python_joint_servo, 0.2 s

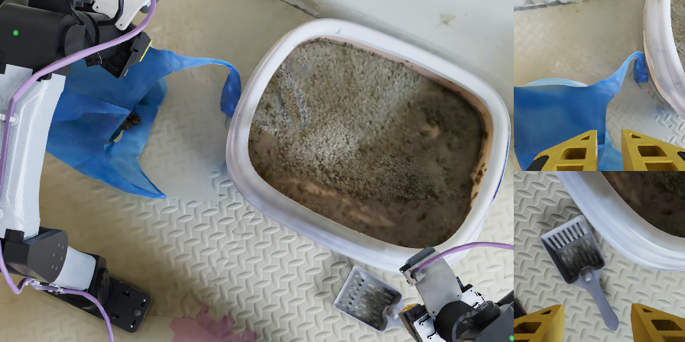R joints -29 69 67 -85 -23 -86, 193 -264 187, 23 32 -92, 84 -55 2, 39. L joints 13 90 110 -80 14 23, 347 266 313, 51 -13 -85, -24 -97 0, 11. Camera 39 -65 1136, 24 11 -97, 41 -91 0
right.servo_j([-0.514, 1.207, 1.162, -1.477, -0.409, -1.497])
right.gripper.move(0.039)
left.servo_j([0.221, 1.577, 1.913, -1.404, 0.240, 0.397])
left.gripper.move(0.011)

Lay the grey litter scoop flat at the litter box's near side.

right.servo_j([-0.514, 1.216, 1.189, -1.512, -0.409, -1.467])
right.gripper.move(0.040)
